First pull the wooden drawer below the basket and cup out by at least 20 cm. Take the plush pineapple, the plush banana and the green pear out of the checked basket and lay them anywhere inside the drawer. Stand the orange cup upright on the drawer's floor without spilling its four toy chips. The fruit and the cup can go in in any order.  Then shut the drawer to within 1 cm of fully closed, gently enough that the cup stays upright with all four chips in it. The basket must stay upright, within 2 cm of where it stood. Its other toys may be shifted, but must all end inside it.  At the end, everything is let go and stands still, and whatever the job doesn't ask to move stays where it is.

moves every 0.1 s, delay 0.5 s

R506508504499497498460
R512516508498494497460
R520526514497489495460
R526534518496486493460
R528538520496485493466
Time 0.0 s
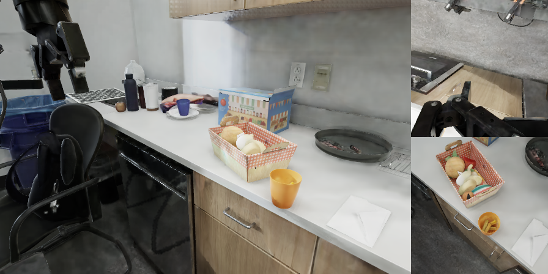C521 R440527353519597483422525558089e380458255

R528539520496484492477
R529538520496483492487
R530538520496483492500
R523527515496487494500
R524527515496488494500
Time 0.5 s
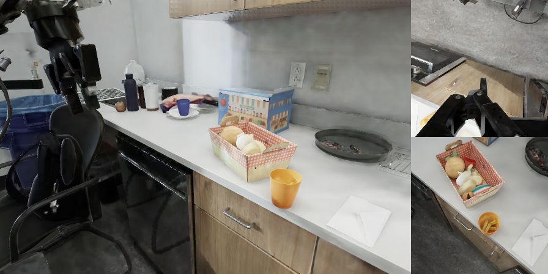C521 R445534357524596483419530551049e382456259

R526528517496487494500
R530532519496485493500
R524527514497488495500
R524529515497487495500
R525529517497486494500
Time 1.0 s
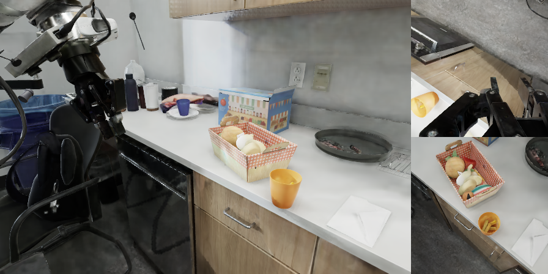C521 R453547364535592484415539535031e388452267

R528533519497485493500
R522527515497489495500
R522529516498490495500
R523530519498489494500
R527533523498487493500
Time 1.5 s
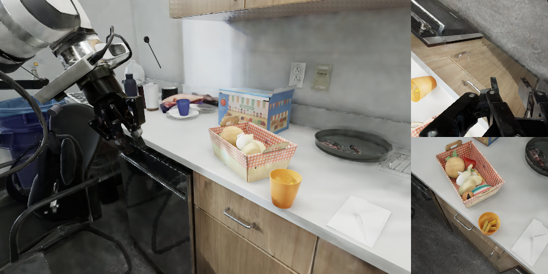C521 R462557370544589486414546520031e394450277

R520527519499491495500
R521529521499491496500
R523529524499490495500
R527532527499487494500
R520527523500491496500
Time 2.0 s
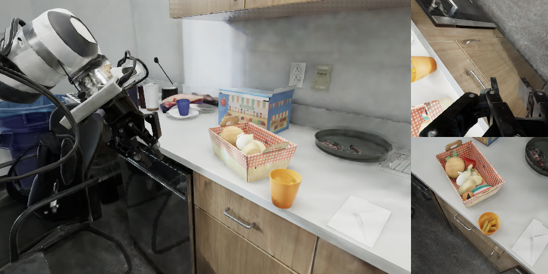C521 R470568374553584490416554503031e402449287

R521530523499491497500
R523531525499490496500
R527534527499488495500
R523527521500491496500
R525530520499491496500
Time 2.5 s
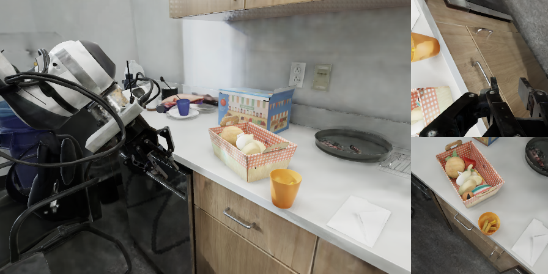C521 R478579380561579495421560488031e413451297

R527531521499490495500
R530534523498489494500
R524527518499492495500
R525529518499492495500
R527530519499491494500
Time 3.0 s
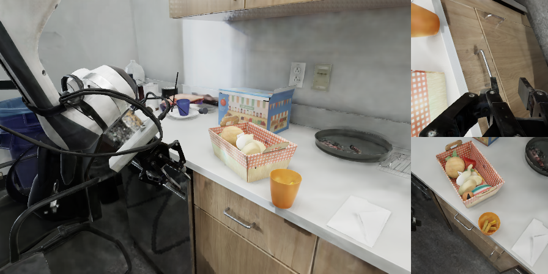C521 R485589386566575502427564475031e427455306

R526527518499492494500
R525528516499493494500
R522526515499494495500
R518521513500495495500
R516517511500496495500
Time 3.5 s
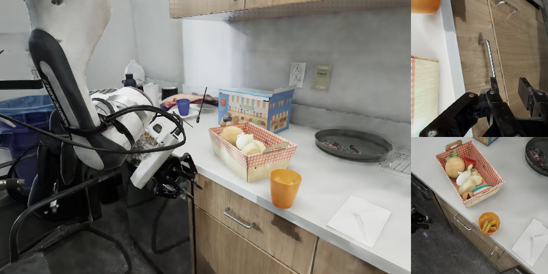C521 R493600392569572509435566463031e438462314

R515514509501497496500
R514511508501497496500
R511506507501498497500
R510504506501499497500
R509504506501499497500
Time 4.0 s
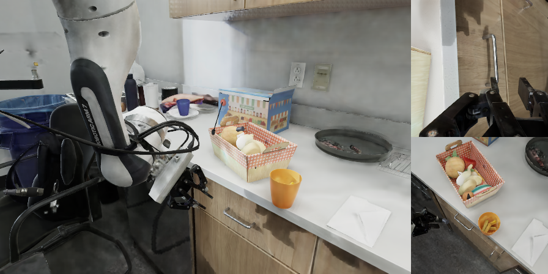C521 R500610395571569514442568455031e447470319

R510504506501498497500
R509503505501499497500
R509504504501499497500
R509504504502499497500
R508503504502499497500
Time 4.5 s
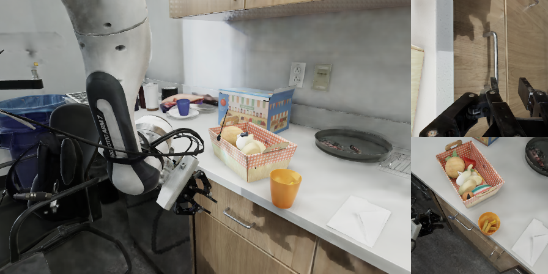C521 R503615396571568516445568452031e450474322

R507501504502500497500
R505499504502501497500
R504497504
R504497504
R504497503
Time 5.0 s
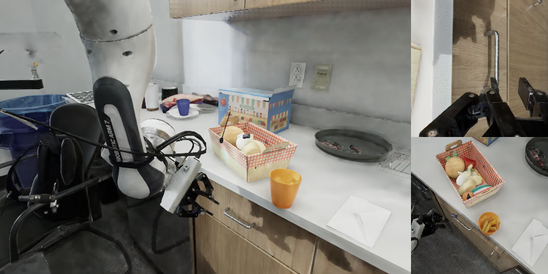C521 R505617397572568517447569450031e451475323

R504498502
R503499501
hold
hold
hold
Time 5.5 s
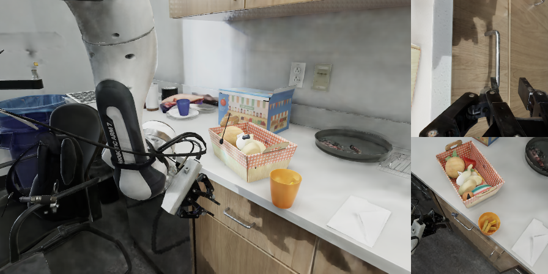C521 R505617397573566518448570451031e452476323

hold
R509508501
R518515501
R528525502
R533532503
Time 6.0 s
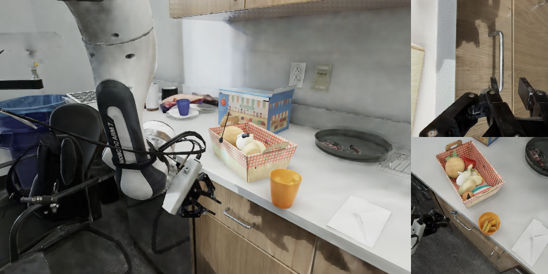C521 R506617398574565518449571452031e452477324

R532533504
R529533505
R524528506500500503500
R519523506500500504500
R511515506500499504500
R506509504500499504500
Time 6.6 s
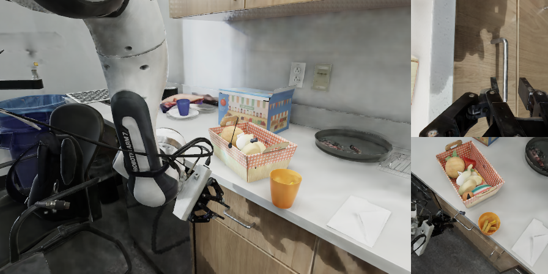C521 R514622398575564518450572452031e455481326

R502505503500498504470
R500502501500498504470
R500502500499498503473
R499502499499499503484
R500501498499499503492
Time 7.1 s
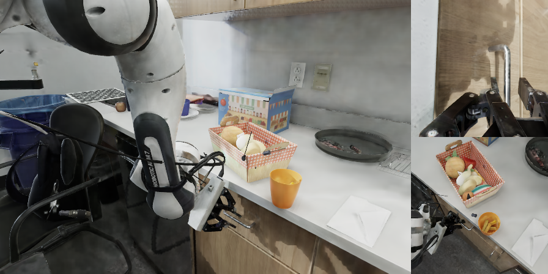C521 R522630399576563517450572452031e460490328

R500501498499499503491
R500501498499499503491
R500501498
R500501498
R500501498
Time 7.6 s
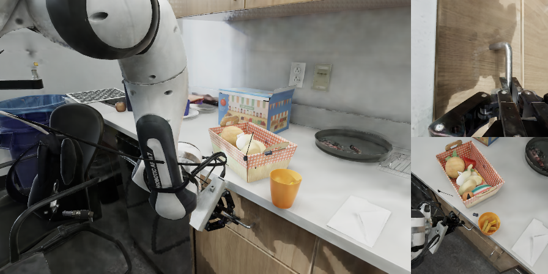C521 R522631400575564518450572452009e461490329

R500501498
R493501492
R486501485
R475501475
R464501465
R461501462
R454501455
R451501452
R450501451
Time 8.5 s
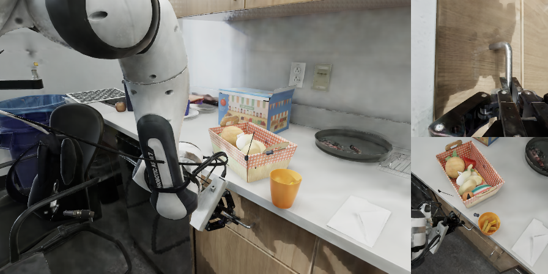C521 R522631400574564518450572452009e461490328

R449501450
R448501449
R449501450
R448501450
R448501449
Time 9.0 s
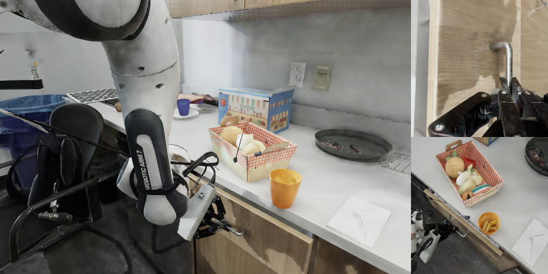C521 R513631392574565519450572452009e458485326

R450501451
R449501450
R450500451
R457500458
R460500461
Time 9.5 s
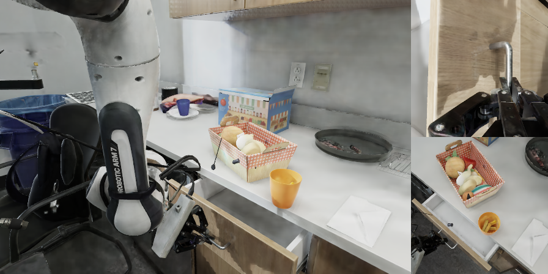C521 R501631380574565519450572452009e455479324

R464500465
R469500470
R472500472
R474500474
R476500476
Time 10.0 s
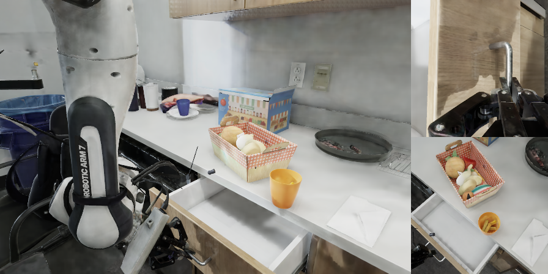C521 R488631368574565519449571452009e451475323

R478500477
R479500479
R480500479
R480500480
R480500480
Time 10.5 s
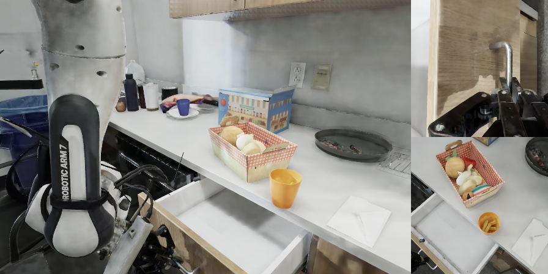C521 R481631362573565519449571451009e449474323

R482500481
R484500483
R486500485
R487500486
R488500487
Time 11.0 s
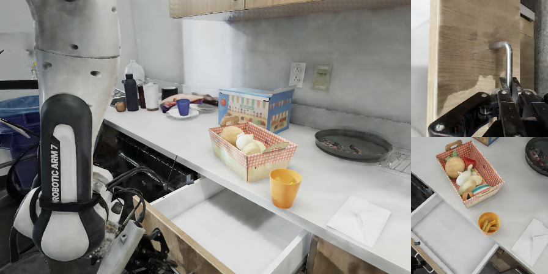C521 R478631359573565519449571451009e448473323

R488500487
R488500487
R488500487
R488500487499501500521
R488500487499501500521
R488500487499501500521
R492498491500501500510
R496497495
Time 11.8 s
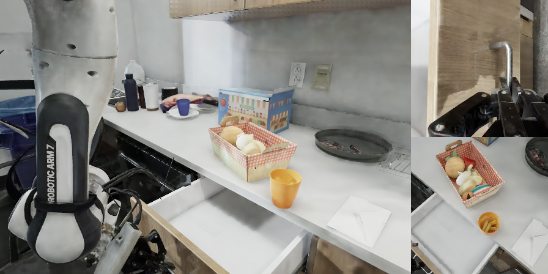C521 R477631358573565519449571451009e447473323

R498497497
R499497498
R501497499
R502497500
R502497501
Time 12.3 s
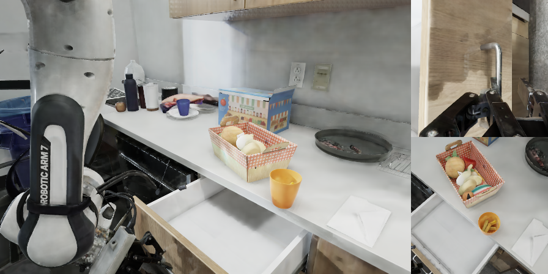C521 R474632355573566518449570451031e447473324

R502497501
R496485504
R490474507
R494453508500502505500
R501436508500503510500
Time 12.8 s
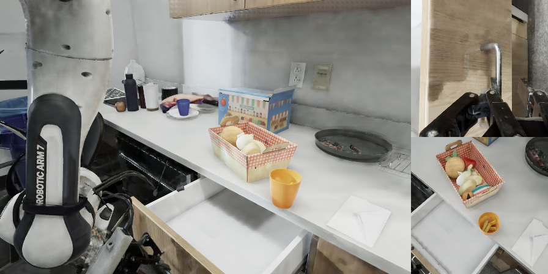C521 R474631354573566518448570451030e446472323

R514421506500504513500
R525412502500504515500
R524431499500502510500
R532436498500502511500
R536442499499503513500
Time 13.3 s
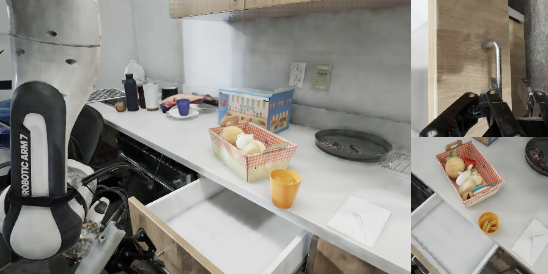C521 R470626354571569515444569454030e441467319

R548445503499504517500
R560444507500504518500
R565451511501502516500
R566459512501501515500
R566465513501500514500
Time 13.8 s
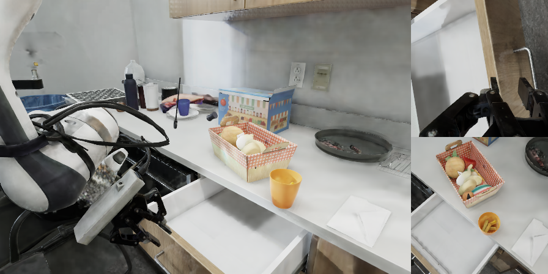C521 R476603355559580510429558460030e422452298

R552475512501498510500
R550479513501498510500
R549483512499498510500
R553484513498499511500
R545489512498498508500
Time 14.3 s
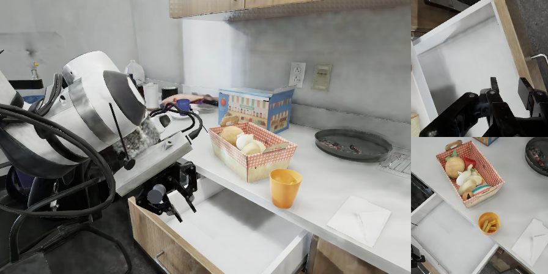C521 R490587356543590504415542468030e415449289

R547491515498498508500
R549492517498499509500
R555490519498500510500
R548493516498499507500
R550496519498498506500
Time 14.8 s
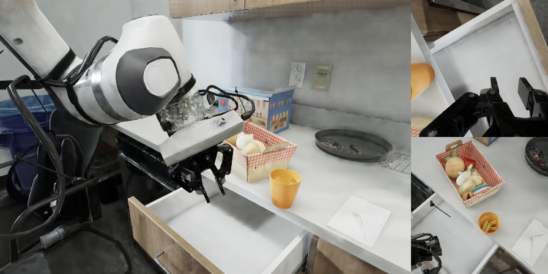C521 R504578358530595505409531473030e417450289

R551498522498498507500
R548499521498498506500
R549501522498498505500
R546503521498498504500
R541505517498498503500
